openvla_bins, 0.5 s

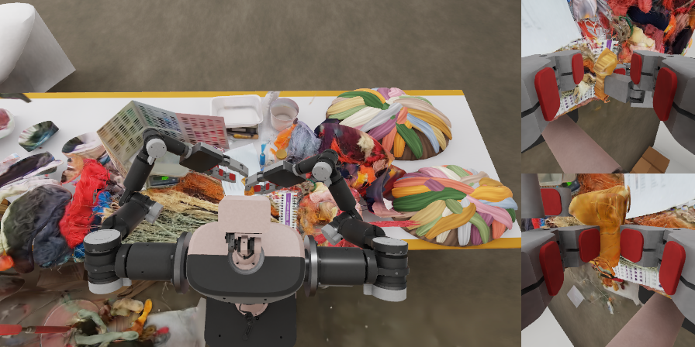R -50 68 1356, -71 31 64, 70 35 62, 13. L -88 10 1334, 70 34 63, 72 -30 -63, 64. Camera 1473, 1 -46 -89

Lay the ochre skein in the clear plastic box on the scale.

128 128 128 128 128 128 30 140 134 140 128 128 128 155
